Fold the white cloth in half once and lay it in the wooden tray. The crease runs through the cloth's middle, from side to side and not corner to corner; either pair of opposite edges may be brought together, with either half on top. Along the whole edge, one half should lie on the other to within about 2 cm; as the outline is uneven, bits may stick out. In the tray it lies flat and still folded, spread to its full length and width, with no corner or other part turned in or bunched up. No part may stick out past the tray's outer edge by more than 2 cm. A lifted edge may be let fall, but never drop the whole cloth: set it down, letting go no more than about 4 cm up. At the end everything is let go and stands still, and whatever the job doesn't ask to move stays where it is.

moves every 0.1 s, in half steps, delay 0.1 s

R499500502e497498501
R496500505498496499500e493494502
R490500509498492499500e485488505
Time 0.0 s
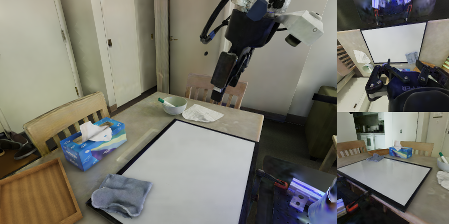C528 R532542344487598518441507419088e652472286

R485500518497488497500e475480510
R477500528495482496500e461472513
R468498540492478497500e448462519
R460498551492474497500e433454525
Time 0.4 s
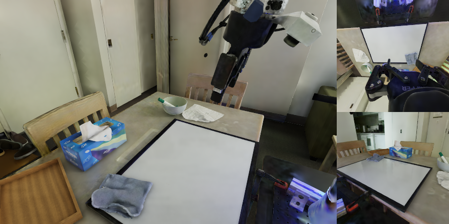C528 R531543345487598517446507416088e651471287

R455500560491470497500e420448533
R449504569489468496500e411444540
R446508578489464496500e402442547
R446512591489462496500e393444554
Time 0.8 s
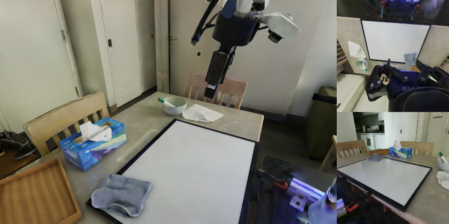C528 R527544352487598512458506409088e643466290

R445518603488460498500e387446563
R447524615488460498500e384450573
R451532627490458498500e381456582
R456540637492458499500e380464590
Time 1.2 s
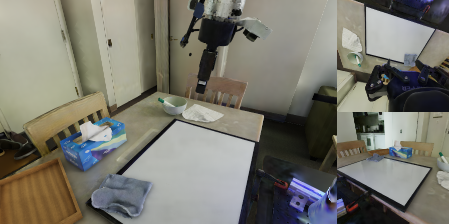C528 R522547366487599506476503403088e630459297

R463548648493458502500e380472597
R473556656493458502500e381480604
R483566664495458502500e385490611
R493574670497458501500e389500617
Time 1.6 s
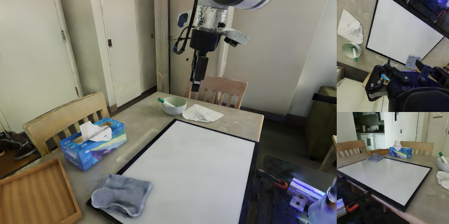C528 R520554385487599501497500400088e616455309

R504582674499458502500e394510621
R516590676502458501500e400518623
R530596675502458501500e408528624
R543600673503458499500e414536624
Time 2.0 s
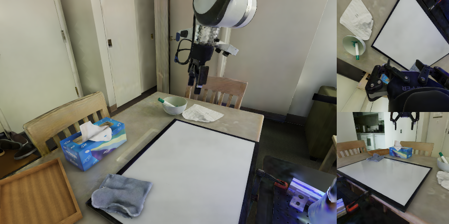C528 R524566409488599498517500401088e603456324

R553604669504460499500e423544623
R564606662505460498500e433550620
R572608654505462498500e440556617
R579608644506462496500e449560611
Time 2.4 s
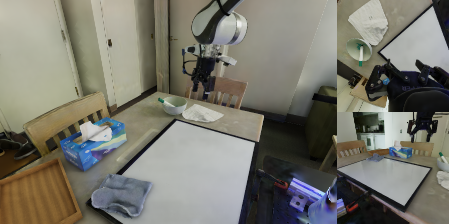C528 R535582431491600497536501407088e593461340

R584604633506464496500e457564606
R585600623506466496500e464564598
R585596612506466496500e471564592
R583588600504468495500e476564583
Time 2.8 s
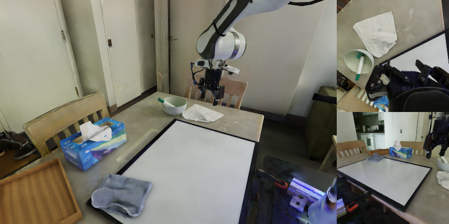C528 R550597447495600498552501414088e588468354

R576580589504472495500e481560574
R569570579503474497500e485556565
R560560569505478498500e488550555
R549550558505480498500e492542544
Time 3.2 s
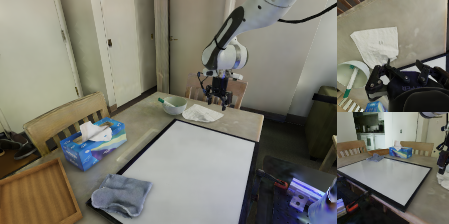C528 R563609457499600498563499422088e585476363

R538538548504484499500e496534535
R522524538504490501500e497526526
R511512529504494501500e498516516
R502502524
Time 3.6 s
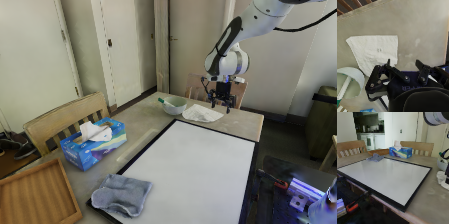C528 R569615461502600499568498427088e585480368

R497498520
R498498518
R498498516
R498498516
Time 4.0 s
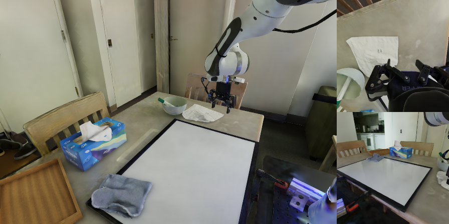C528 R569616462502600499568498427088e585481368

R499500515
R498500510
R500502506
hold
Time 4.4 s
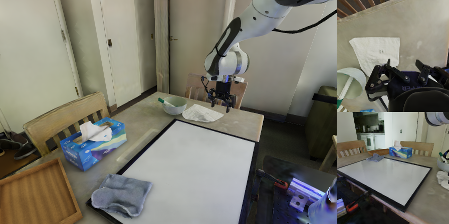C528 R569615464501600500569499428088e585481369

hold
hold
hold
hold
R492520510499498502460
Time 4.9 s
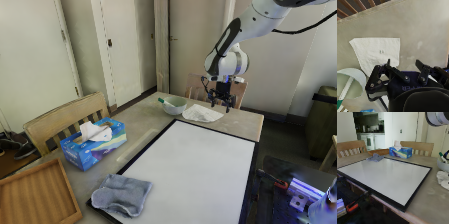C528 R569616464501600500569500428088e584482369

R486542520499496502460
R488554521500496500460
R489558517498498499463
R491556512498500499472
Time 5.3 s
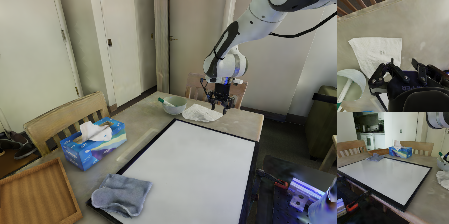C528 R568620466501600500570500428063e584484372

R493548508500500500481
R493530506499500502491
R494516504
R494504504499500502461
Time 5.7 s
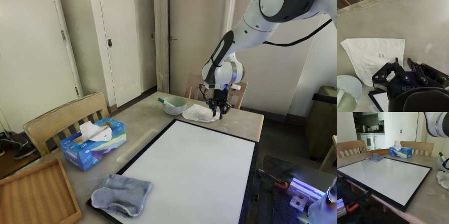C528 R568627467501600499570499428040e582489375

R495498502501500503461
R496498501501500503460
R494498498499500502468
R496498499499500502477
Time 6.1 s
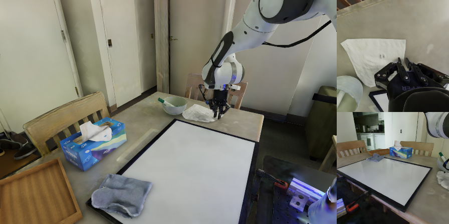C528 R568627467501600500570499428019e582490375

R496498499500500500486
R499498497500500500492
R501498498500500500492
R501498498500500500492
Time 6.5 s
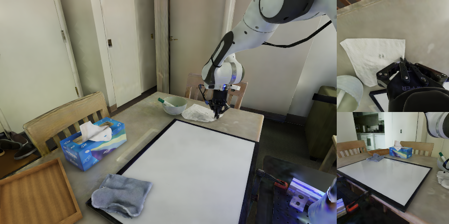C528 R567627467500600500570500428009e582489375

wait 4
R497462503
R493424506502498501492
R481394517503496503492
R474376518
R463380527501494503492
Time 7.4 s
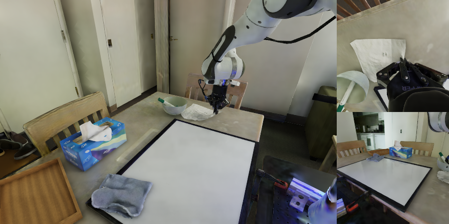C528 R565619470498600503570503429009e583486373

R455392535500494500492
R446420544501494498492
R440446548501494498492
R448470543
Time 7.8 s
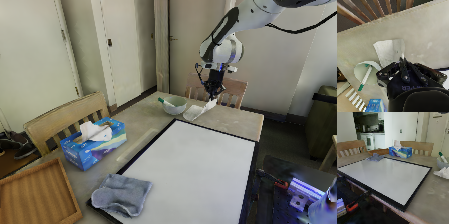C528 R558602477493600505572508431008e585482370

R445494550499498496492
R442510560499498496492
R445520557
R441536562499500496492
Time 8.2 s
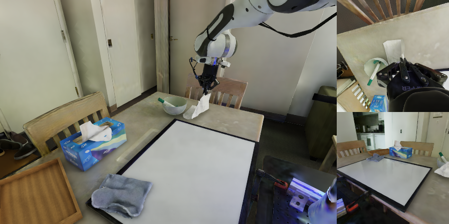C528 R549597483491599507574511434008e583486372

R439548563
R447550557499502497492
R448562555501502498492
R454568551
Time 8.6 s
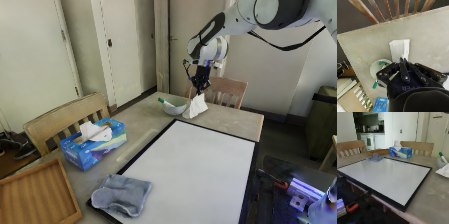C528 R542602491491599508575513435008e580495378

R458568546500502500492
R468554535
R473550526
R477544521
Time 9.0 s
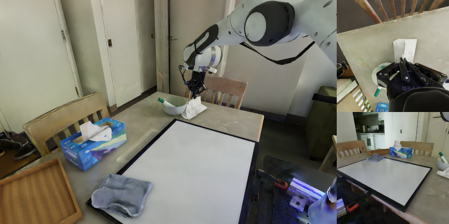C528 R537610496490599510576514436008e578504382

R479540518497504501492
R481540512
R486544508498502499492
R490546505
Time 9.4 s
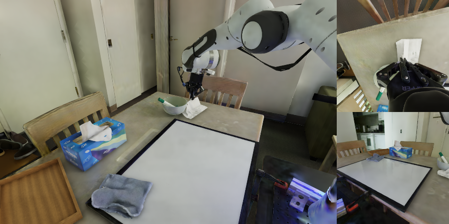C528 R535613498489599511576515436008e577509384

R487542506
R484534509
R483530511
R486524510
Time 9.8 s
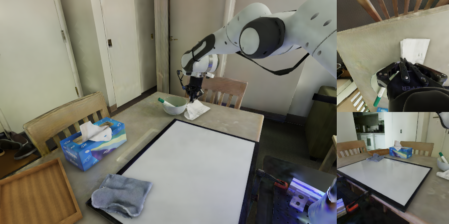C528 R535617498490599510576514437008e577513385

R486518508
R487514506
R488512504499504502529
R489512502499504502529
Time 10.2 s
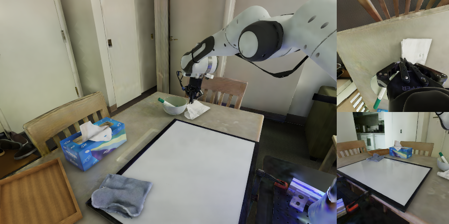C528 R534619499490599510576514437009e577514386

R491512501499504502528
R491510501500504500520
R493508502500502500511
R495504502
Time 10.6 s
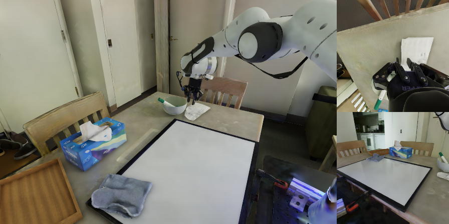C528 R533620499489599510575515436036e577515386

hold
hold
hold
hold
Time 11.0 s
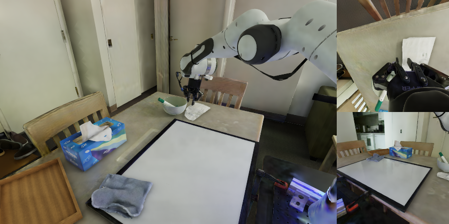C528 R533620500489599510575515436038e577517386

R501498496
R501500496
R501500496
R501500496
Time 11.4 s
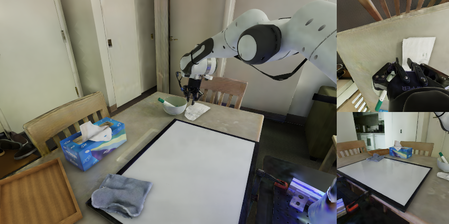C528 R533620500489599510575515436038e577517386

R501500496
R501500496
R503500497
R503500497
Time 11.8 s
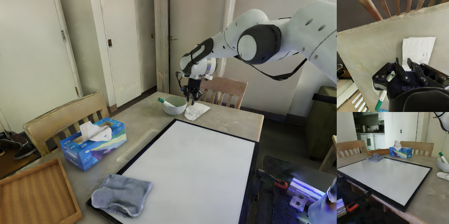C528 R532620500489599510575515436038e577517386

R503500497
R503500497
R503500497
R503498497
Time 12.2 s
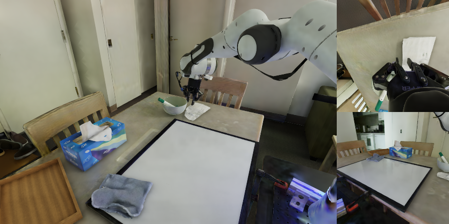C528 R532620500489599510575515436038e577517386

R503498497
hold
hold
hold
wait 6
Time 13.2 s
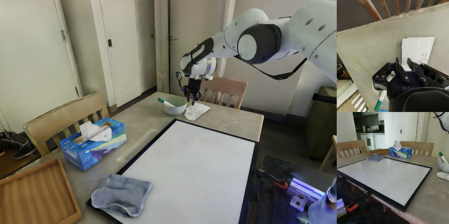C528 R533620500489599510575515436038e577516386

hold
hold
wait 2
R507498505497516501500
R512496507497532503500
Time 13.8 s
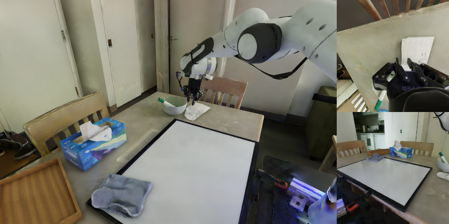C528 R533620499489599510575515435038e577516386

R520492509494544504500
R523490508494550504500
R523490508492554504500
R523490506492554505500
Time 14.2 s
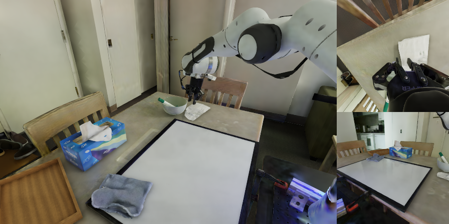C528 R536619501489599510560515421038e577516386

R521492506492554505500
R521494506492554505500
R523496506492556504500
R521498506492556504500
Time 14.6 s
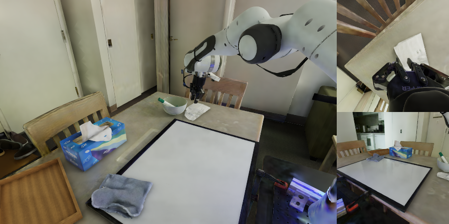C528 R539618502488599510536513408038e577515386

R521502506492556504500
R521506506493554506500
R521510506493554506500
R523512506492554504500
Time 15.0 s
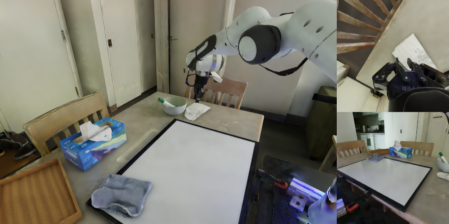C528 R543617503488599510509511401038e578515386

R523514508494556504500
R522516510494556504500
R520518509494554504500
R521520512494554504500
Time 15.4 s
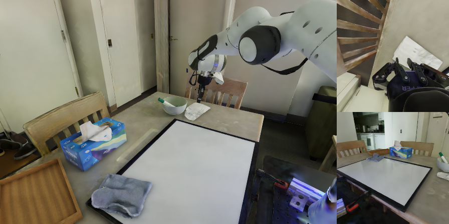C528 R546618504487599509482507402038e578515386

R519522513495552502500
R519522513495548502500
R514522514496540501500
R512522513496538501500
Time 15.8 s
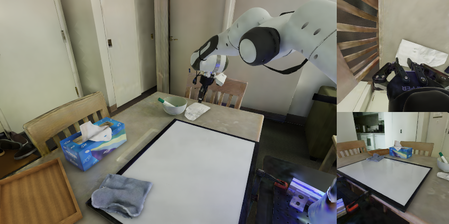C528 R550619505487599509458503409038e578515386

R512522513495538502500
R510522514497536503500
R506520513497524501500
R502518511498514499500
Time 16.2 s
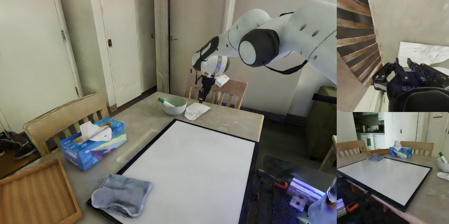C528 R552620505487599509442500419038e578516387

R498516510501506498500
R497514509
R497514509
R497514509
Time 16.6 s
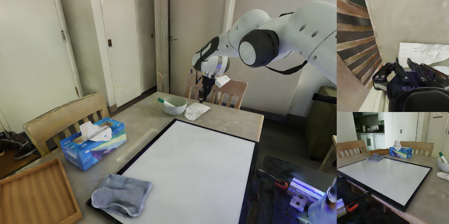C528 R552620505487599509439499421038e578516387

R498514512
R498510512
R498506510
R500502506
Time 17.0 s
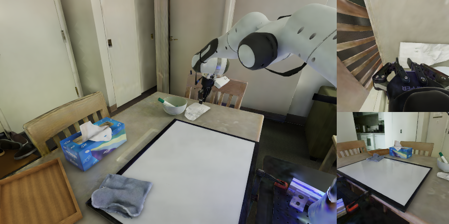C528 R552622506487599510439500421038e578518387

hold
R502496501
R503496499
R503498497
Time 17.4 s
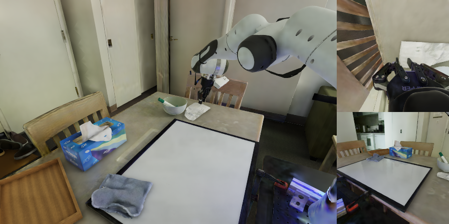C528 R552622507488599510439501421038e578519387

R503498497
R503500497
R503500497
R503500497
R503500497
R501500496
R501498496
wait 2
R501508496498500499495
R502518494498500499495
R504528495499500497495
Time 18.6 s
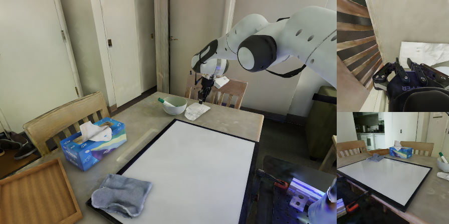C528 R552622507488599510439500421035e578519388

R504536495
R503540497
R503540499501498498500
R501530504
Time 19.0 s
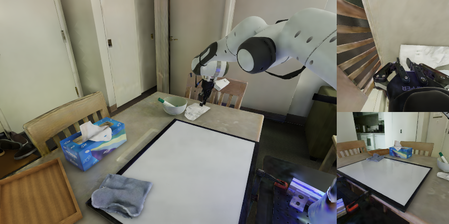C528 R553626505489599508439499421032e578520388

R497520508
R496510511504498499468
R495508513504498499468
R496508511504498499470
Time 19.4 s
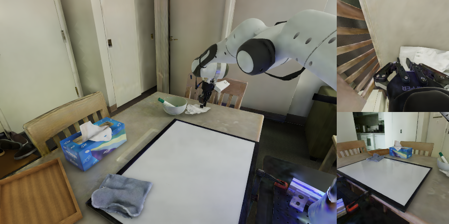C528 R553628504489599507439499421025e578521388

R496510511504500499480
R497512509504500499489
R497510509502500501491
R499508508502500501491
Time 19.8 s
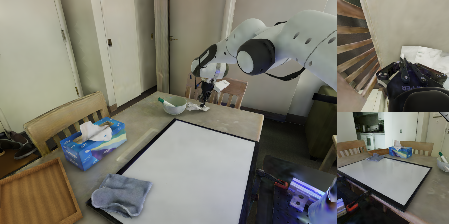C528 R553628505489599508439500421009e578522388

R500508506502500501491
R501508503
R502506501
R501506498
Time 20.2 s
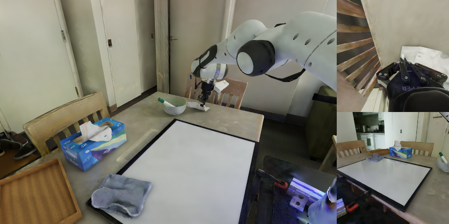C528 R553628506489599509439500421009e579523388

R501506498
R501506498
R501506498
R501476496
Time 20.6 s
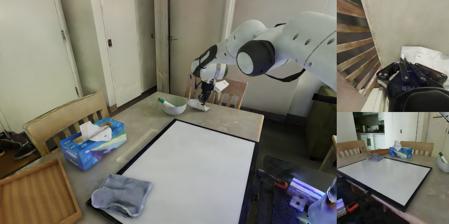C528 R553628506489599509439500421009e579523388

R501446496
R504410484494502498491
R505376470490504498491
R508350450484508496491
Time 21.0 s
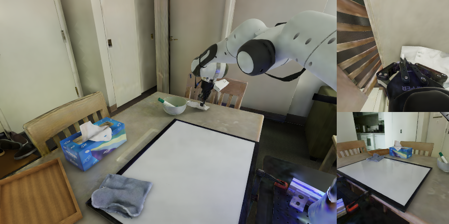C528 R553625507489599510439501421009e579521388

R510336431478508496491
R508370433480508497491
R508374424480508497492
R512376419478508496491
